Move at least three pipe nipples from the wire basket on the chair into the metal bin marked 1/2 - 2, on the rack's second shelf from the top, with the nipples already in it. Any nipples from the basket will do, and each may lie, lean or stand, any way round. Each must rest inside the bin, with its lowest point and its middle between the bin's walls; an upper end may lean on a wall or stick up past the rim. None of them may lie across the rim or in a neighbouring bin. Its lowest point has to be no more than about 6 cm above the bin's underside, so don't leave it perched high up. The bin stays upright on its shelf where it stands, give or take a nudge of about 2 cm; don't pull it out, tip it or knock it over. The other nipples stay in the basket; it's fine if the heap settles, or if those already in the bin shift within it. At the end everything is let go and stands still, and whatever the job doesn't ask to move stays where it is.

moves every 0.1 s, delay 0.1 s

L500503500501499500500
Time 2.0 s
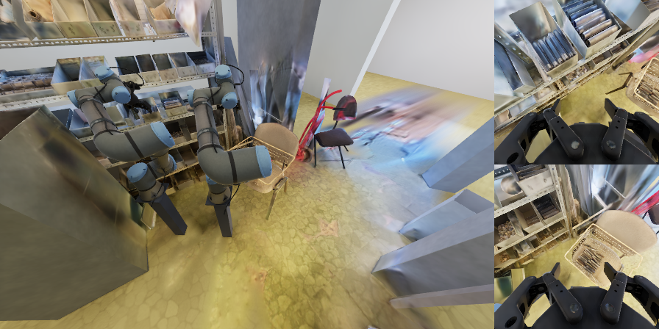C544 R473613494500588548600500499087 L326617501502589546600499496087

L499511501504497500500
L499522502508494501500
L499533503512492501500
L501540502515490501500
L501543500516490501500
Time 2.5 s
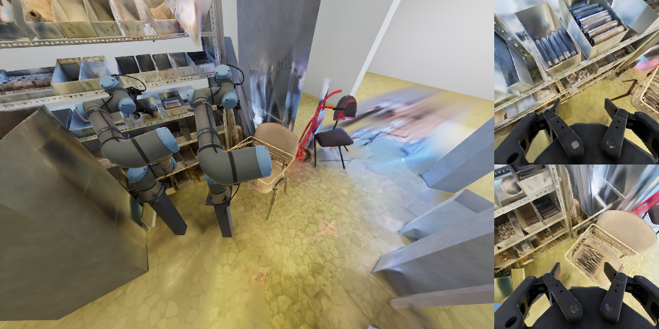C544 R473613494500588548600500499087 L326628502497582557600500505087

L503543499516491501500
L504540498514492501500
L504533498511494501500
L503521498507496501500
L501509500503499501500
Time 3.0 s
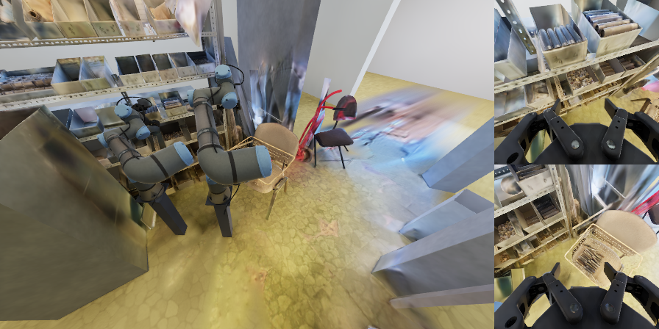C544 R473613494500588548600500499087 L327644501488569571599500517087

hold
hold
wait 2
R500501501500501500500
R500504504499503502500
R500510509498507504500
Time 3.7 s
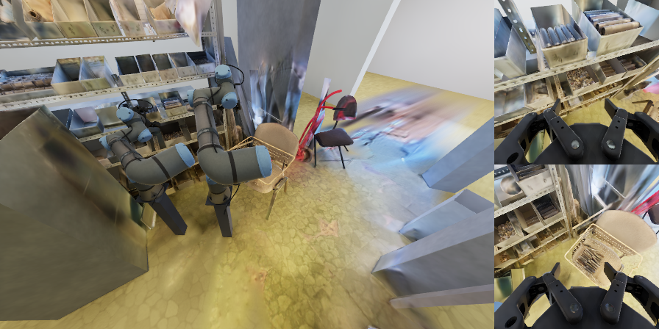C544 R473613494500588548600501498087 L327645501487568572599500517087

R501516513497512507500
R501521517497516508500
R503526520496519510500
R504531523495522512500
R507536525494526513500
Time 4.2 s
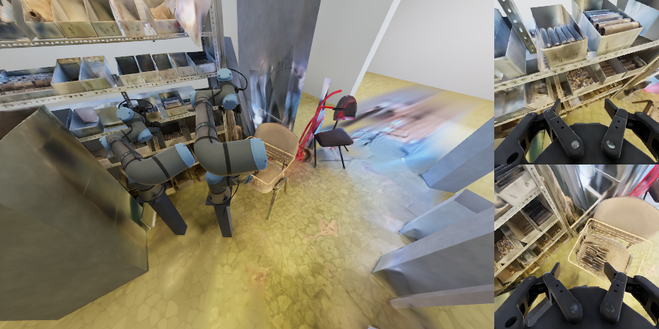C544 R474622502500590543595513473087 L327645501487568572599500517087

R508541525494528514500
R511546525493530514500
R513549524493532515500
R515552523492534516500
R517555521493536516500
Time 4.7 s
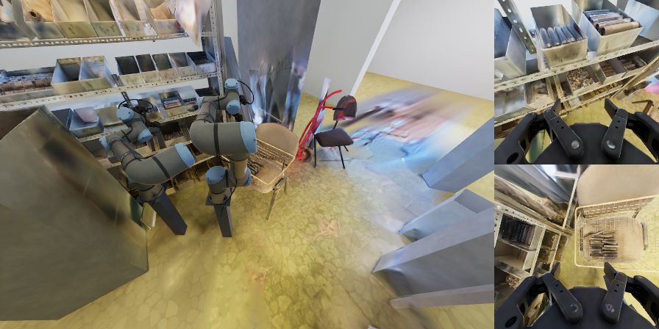C544 R479643513497594533566527430087 L327645501487568572599500517087

R520557518492537516500
R521559514492537515500
R522559511491536515500
R522559507492536514500
R522557504492535513500
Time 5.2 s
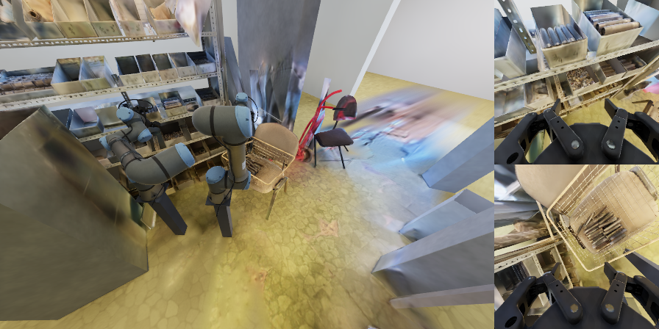C544 R488669520491597524509525404087 L327645501487568572599500517087

R521555500492534512500
R520552498492532512500
R519549496492530511500
R517545495493528510500
R514539494493524509500
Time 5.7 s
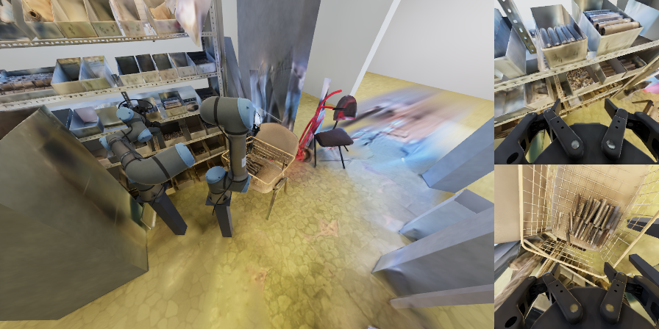C544 R497692519484597519458511410087 L327645501487568572599500517087

R512533493494521507500
R509526493495516506500
R507520495497513504500
R504512497498507503500
R502506498499503501500
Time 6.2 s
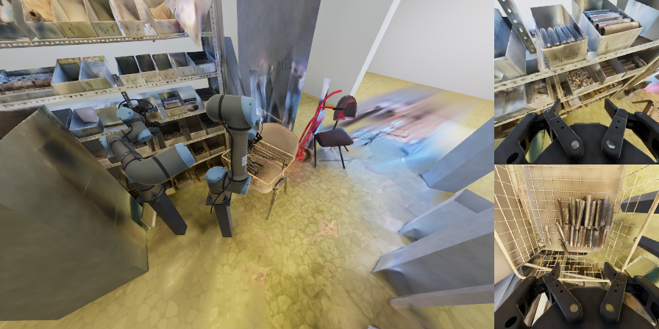C544 R502704517481597517436500423087 L327645501487568572599500517087

hold
hold
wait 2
R498506501
R491520503501500503500
R482539504501500505500
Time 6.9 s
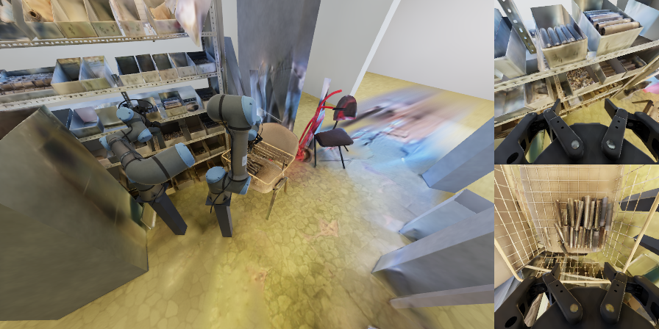C544 R501706517480597517436500423087 L327645501487568572599500517087

R473556503501500508500
R468565499501499508500
R464567492501499509500
R464562486501499509500
R466553483501500509500
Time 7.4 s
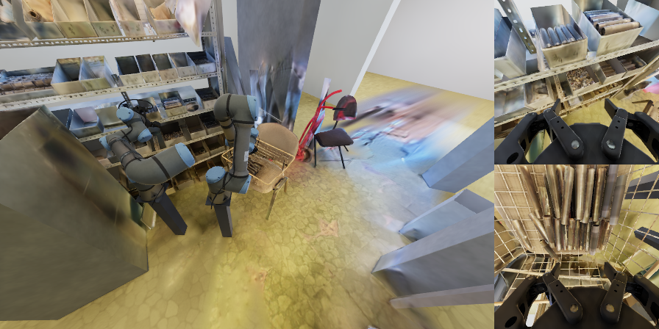C544 R487734515467593518437493423087 L327645501487568572599500517087

R473541484501500507500
R482525488500500504500
R492511494
R497502498
hold
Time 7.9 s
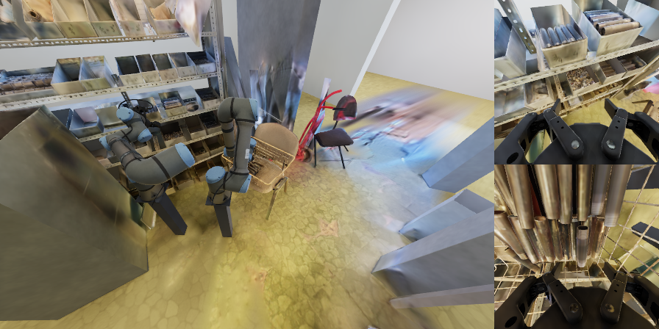C544 R480745511462590519438490422087 L327645501487568572599500517087

hold
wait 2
R500502500501499500460
R500504500502499499460
R500506499502499499460
R500506499502500498462
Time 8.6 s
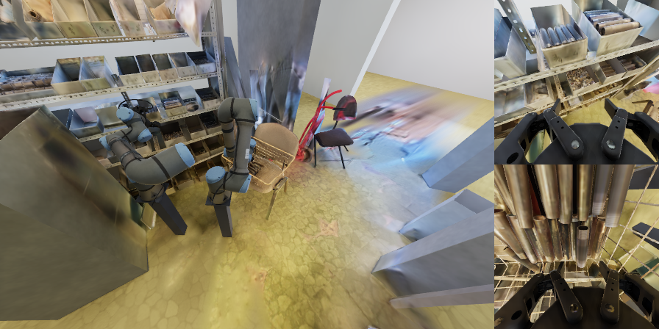C544 R480745511462590520438492422056 L327645501487568572599500517087

R500505499502500498477
R500505499502500498487
R501504499
R501504499
R501503499501500499500
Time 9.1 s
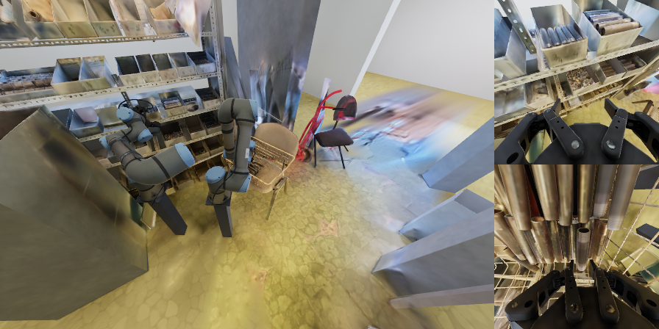C544 R480747510464590522438495421034 L327645501487568572599500517087

R501504500
R501504499501500498500
R500504500
R500503500501500499500
R500503500501500499500
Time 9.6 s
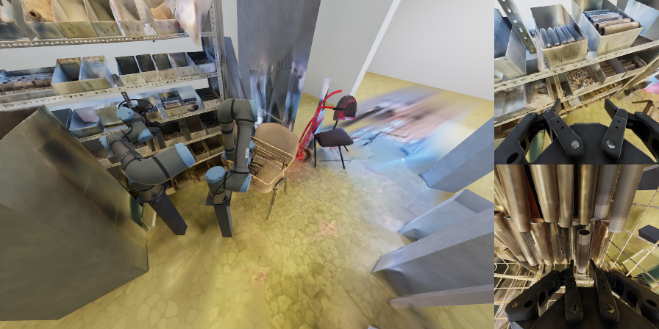C544 R480749510465591524438497421034 L327645501487568572599500517087

R501503499
R501503499501500499500
R501504499502500499500
R500503499
R500502499
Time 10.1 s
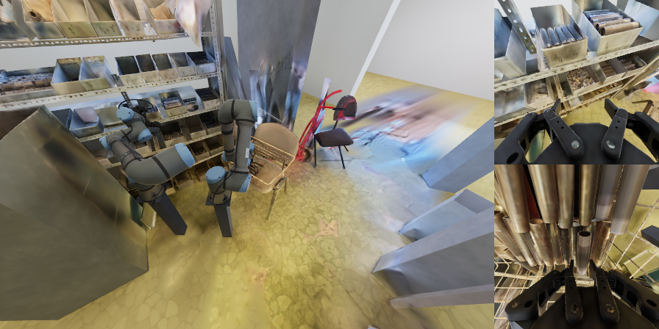C544 R480750510467591526438500421034 L327645501487568572599500517087

hold
hold
hold
R501501500500500500467
R500500500500500500467
R500500500500500500467
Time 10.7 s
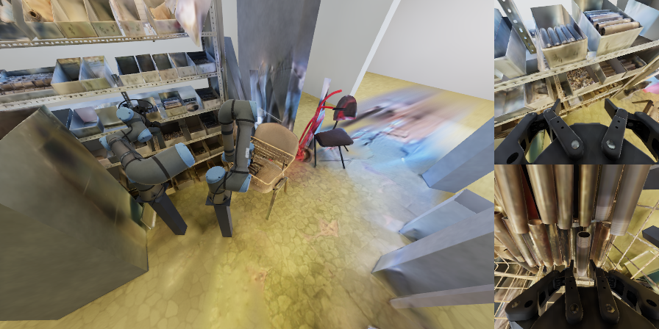C544 R480750510467591526438500421022 L327645501487568572599500517087

R500499500500500500479
R500500500500500500479
R500500500500500500479
R500492501
R500485500
R500469500
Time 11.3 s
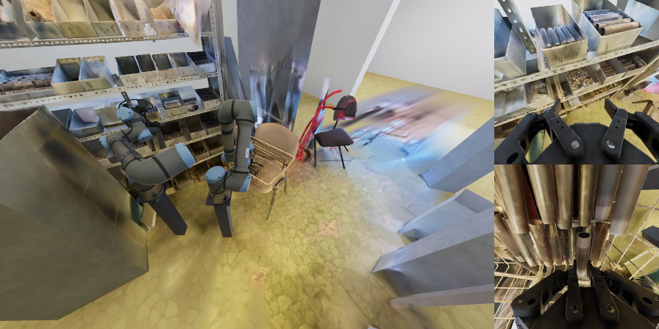C544 R480748510467591526438500421022 L327645501487568572599500517087

R500460500
R499445501
R498438501
R490434501501500501490
R484435501502501501490
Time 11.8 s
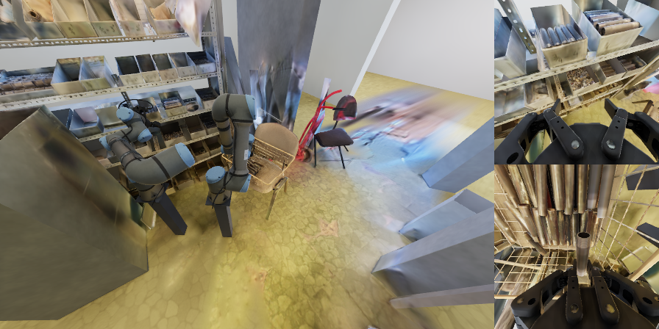C544 R479724510467591526438500421022 L327645501487568572599500517087

R472440502503501503490
R465443502503502503490
R457448502504502504490
R455449502504502504490
R454451502504502504490
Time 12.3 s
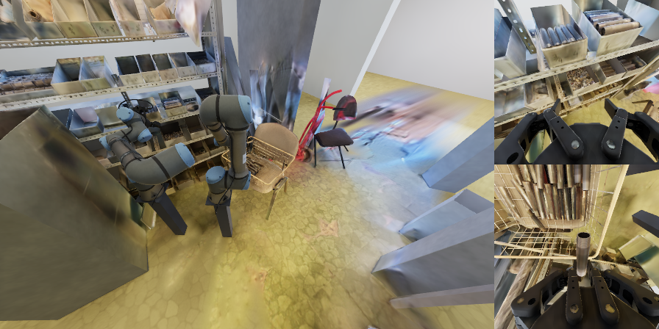C544 R463698511463587532436501423022 L327645501487568572599500517087

R454451502504502504490
R454451502505503505490
R454452502505503505490
R454452502504503505490
R454451503504502504490
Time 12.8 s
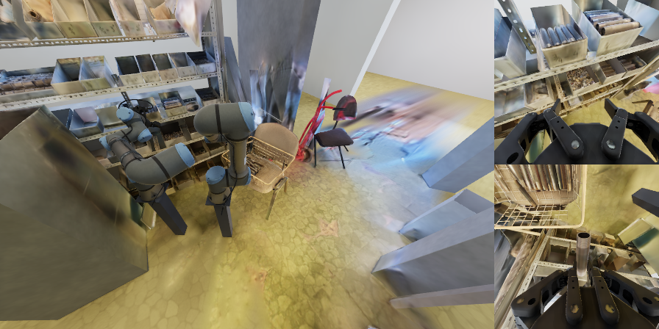C544 R442676512458582539433501426022 L327645501487568572599500517087

R454450503504502504490
R453450503505502504490
R453450503504502504490
R454450503505502504490
R454450503504503504490
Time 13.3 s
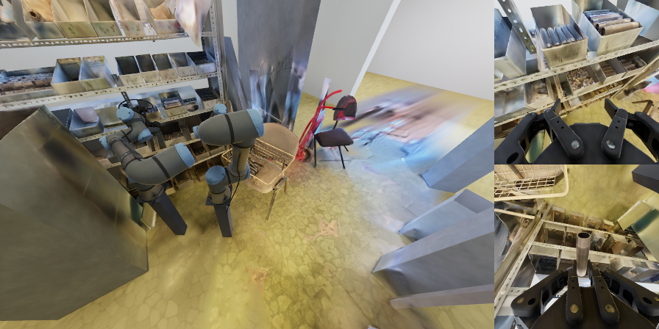C544 R421654513455576546430502428022 L327645501487568572599500517087

R454450502505503505490
R453449503504502505490
R454450502505502505490
R453450503504502504490
R454451502504503504490
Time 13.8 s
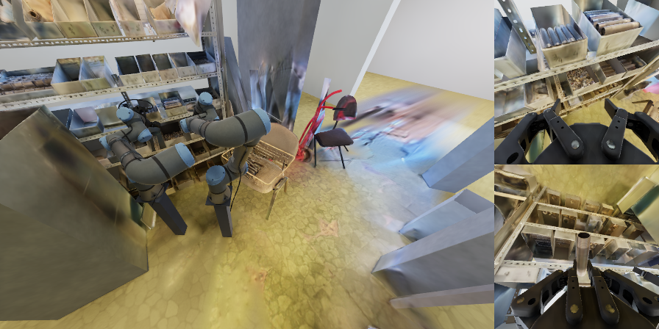C544 R400632514451570553427502431022 L327645501487568572599500517087

R454450503504502504490
R454451502505502505490
R453451503505502505490
R453451503504503504490
R453451503504503504490
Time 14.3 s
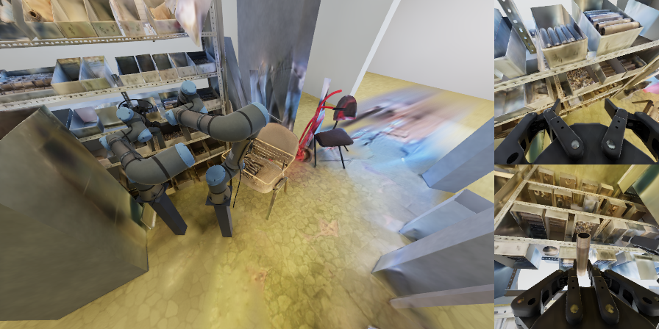C544 R379609515449562559425501434022 L327645501487568572599500517087

R454451502504502504490
R453452502504502505490
R453452503504502504490
R451453503505503505490
R450455502506504505490
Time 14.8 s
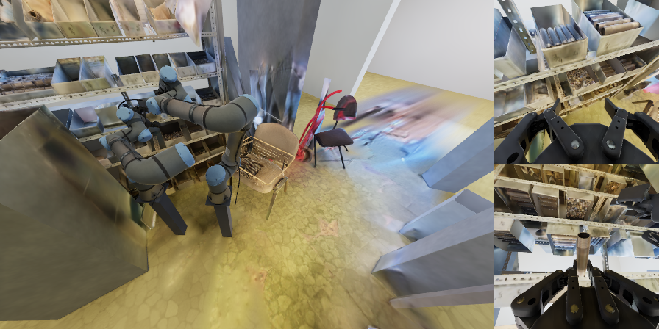C544 R357587516447554565422500437022 L327645501487568572599500517087

R447457502507504505490
R446459502507504505490
R445460503507504505490
R445461503507505506490
R446460508508505506490
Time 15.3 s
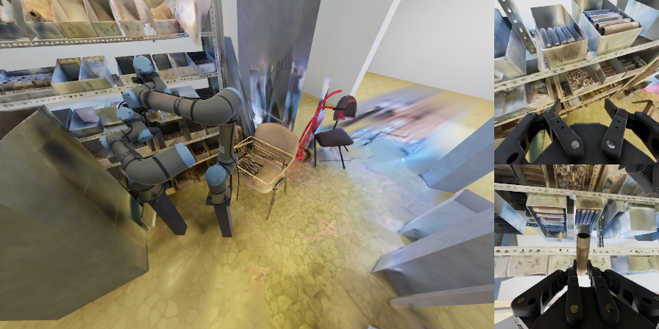C544 R333568517448542574418500442021 L327645501487568572599500517087

R448460513508504506490
R454460525507503505490
R458460533507503504490
R465462543507503504490
R468463546507503504490
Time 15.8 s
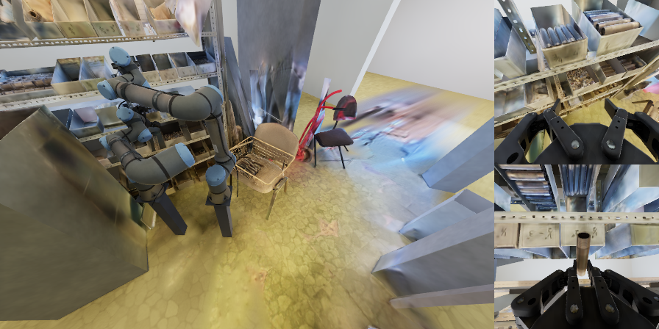C544 R312550528450529581415500447021 L327645501487568572599500517087

R475470542505502503490
R479474534504501503490
R489487519
R495495508
hold
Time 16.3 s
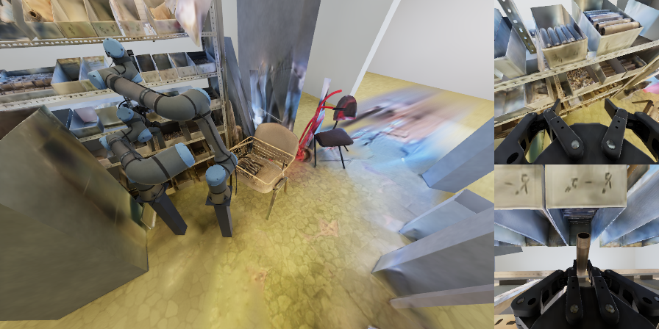C544 R304540541450522584414500449021 L327645501487568572599500517087

hold
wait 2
R499502502499500499490
R495508507496500496490
R492517513493500492490
R490526518490500489490
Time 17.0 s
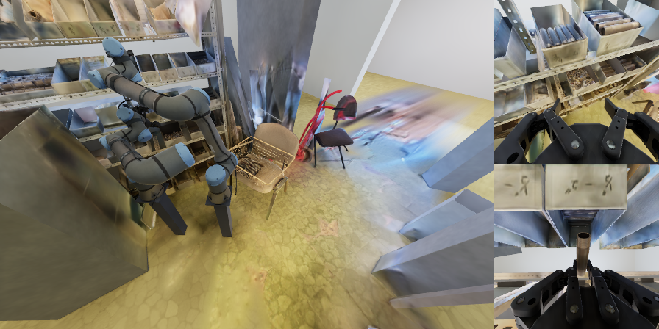C544 R303543543451528583414502449021 L327645501487568572599500517087

R492533520487500487490
R496537520485501486490
R501538518485501487490
R504535514487502488490
R506529510489502491490
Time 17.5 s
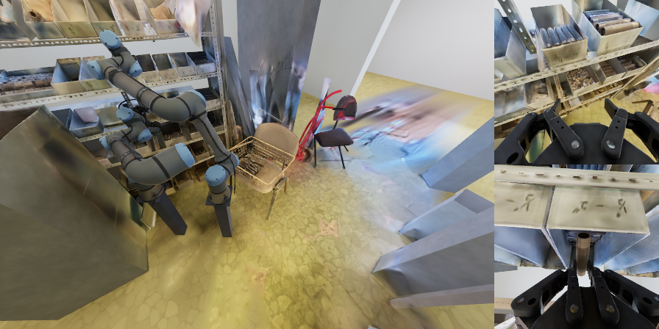C544 R301559551461554574415508448021 L327645501487568572599500517087

R505519506493501494490
R503509504496500498490
R501503502
hold
hold
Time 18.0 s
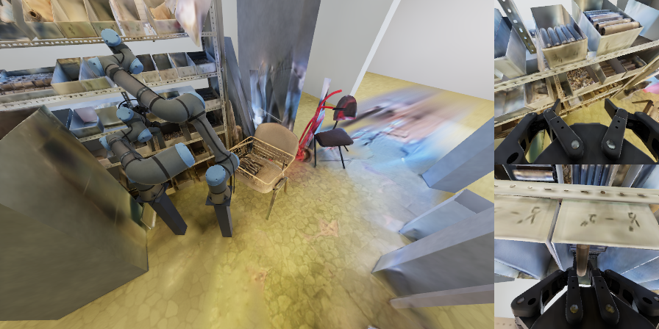C544 R302564553464561571415509449022 L327645501487568572599500517087

hold
hold
R500500500500501500514
R500500500500500499512
R500500500500500499512
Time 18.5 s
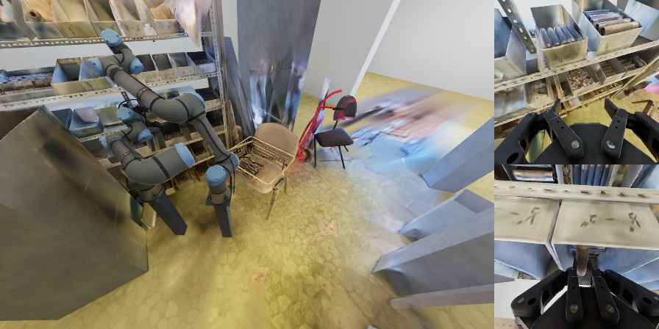C544 R303564553465561571414509449027 L327645501487568572599500517087

R499500500500500500507
R503495493
R506489486
R513478474
R518470467501499500500
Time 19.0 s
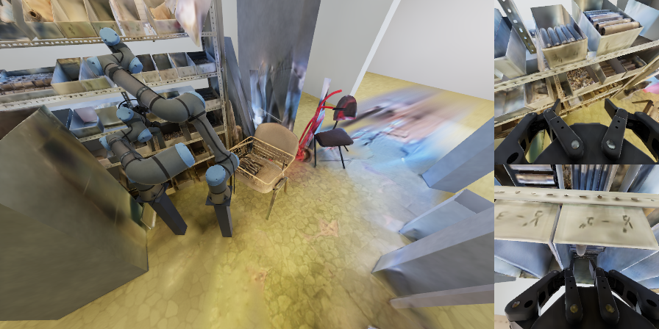C544 R304561549465561571414509449034 L327645501487568572599500517087

R524464459502498502500
R527462456502498504500
R531461455503497506500
R532461456503496507500
R533463456504496507500
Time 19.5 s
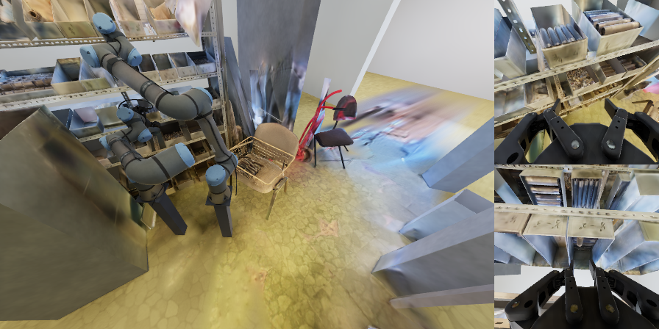C544 R317544530458556571416506446034 L327645501487568572599500517087

R533462456504496507500
R533462456504496507500
R533462456504496507500
R521476472502497505500
R510489488
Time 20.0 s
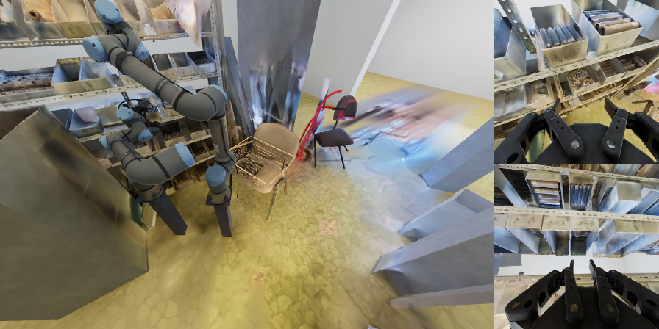C544 R331528511448547571419500441034 L327645501487568572599500517087

hold
hold
hold
R502504503501500498500
R509516514501501494500
R521536531500502489500
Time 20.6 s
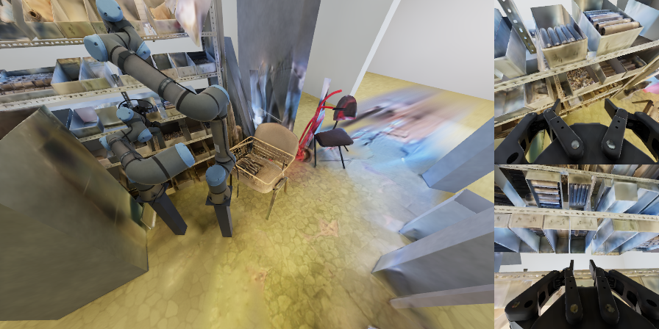C544 R331530512449548571419502441034 L327645501487568572599500517087

R537555547499502484500
R553574558497502480500
R571589565496502476500
R590603566493502474500
R563569541495501483500
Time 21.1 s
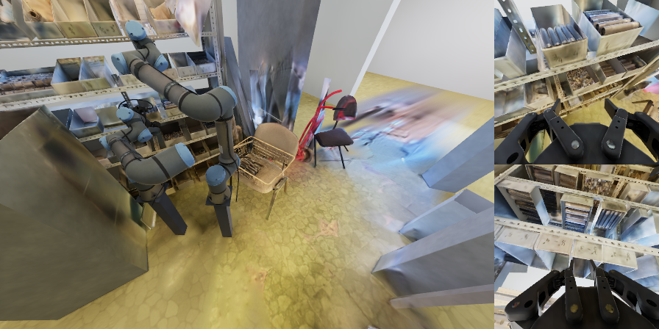C544 R357565539470565570422526443034 L327645501487568572599500517087

R575575536492501483500
R597591534489500482500
R588581530490501484500
R594581517488500486500
R611593505484500485500
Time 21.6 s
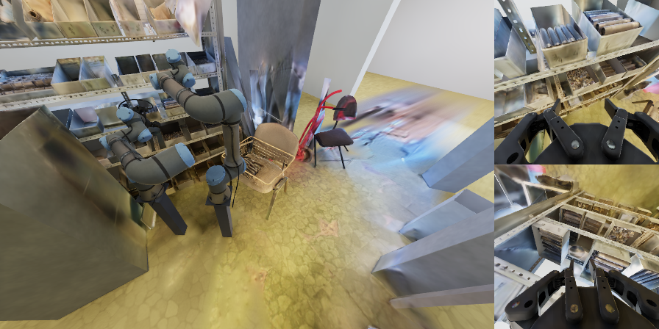C544 R392599552488579560429536439034 L327645501487568572599500517087

R600584503486500487500
R597579488485499491500
R607587472483499493500
R596577474484499494500
R585570462485499497500
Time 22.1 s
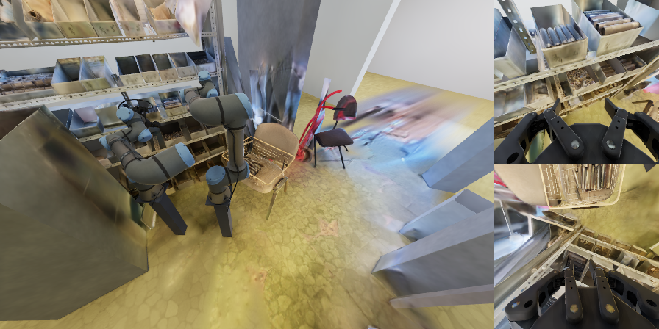C544 R445643546503593536436529429034 L327645501487568572599500517087

R586573449484499499500
R576566453486500499500
R561555450488500501500
R558554442488500502500
R570567422485500504500
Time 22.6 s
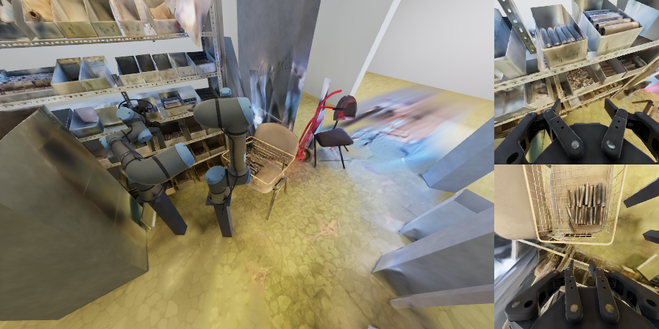C544 R476671524503599515436513424034 L327645501487568572599500517087

R549551433488500505500
R532537448491500505500
R518522468495500503500
R507510485
R501502496
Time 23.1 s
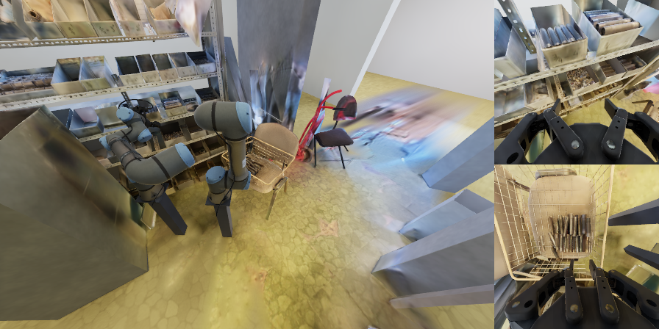C544 R491687503498600502436500423034 L327645501487568572599500517087

R500499499
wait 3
R500501504
R502507516501500502500
R506516532503500504500
R511527548505500506500
R515537558506499507500
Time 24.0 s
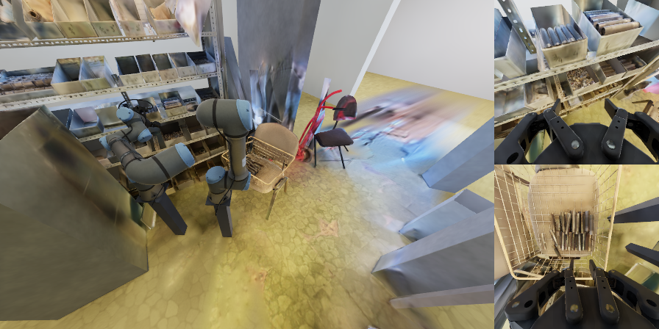C544 R493691512494600505436500423034 L327645501487568572599500517087

R521548565508499508500
R526558567509498508500
R532568564510498508500
R535575558510498508500
R537580548510499507500
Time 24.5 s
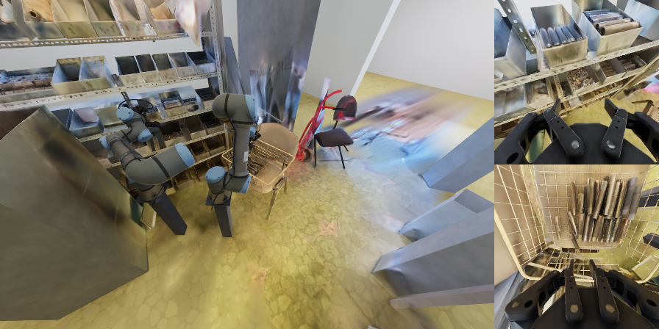C544 R505718542481596519438503422034 L327645501487568572599500517087

R535580537510499506500
R532575526510498505500
R527565517509498504500
R520551510506499502500
R512532505504500501500
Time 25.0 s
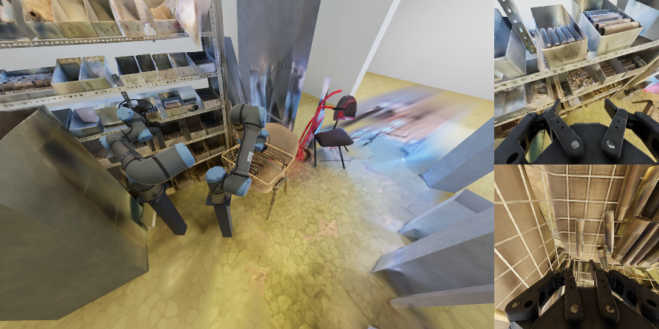C544 R518750554473591532439510421034 L327645501487568572599500517087

R505515502
R502504500
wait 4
R500503500
R499505500
R499506500
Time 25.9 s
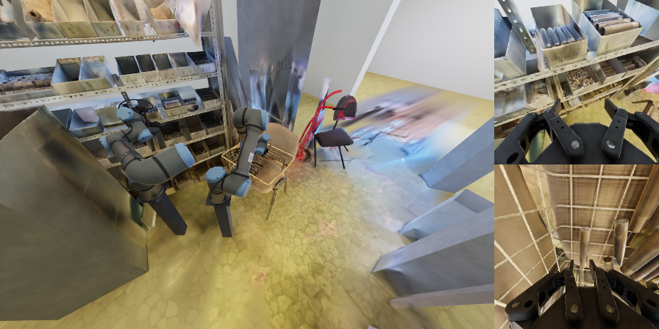C544 R520754554473590534439511422034 L327645501487568572599500517087

R499505500
R499505500
R499504500500499500500
R499504500
R499503500
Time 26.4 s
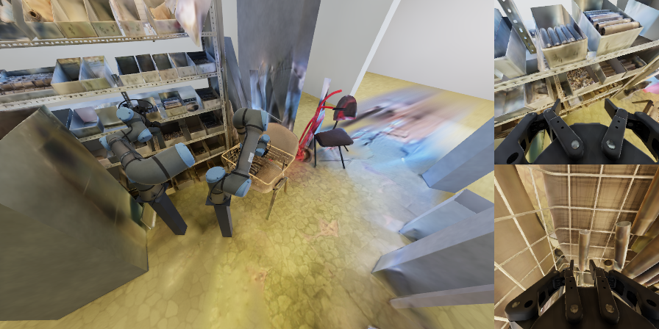C544 R519756554472590534440511421034 L327645501487568572599500517087

R500503500
R500503501
R500503500
R500503500
R499503500
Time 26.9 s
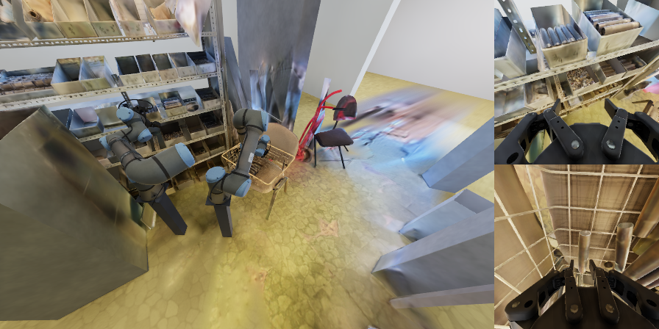C544 R519757554472590534440511421034 L327645501487568572599500517087

R499504500
R499503500
R500503500
R499503500
R499503500
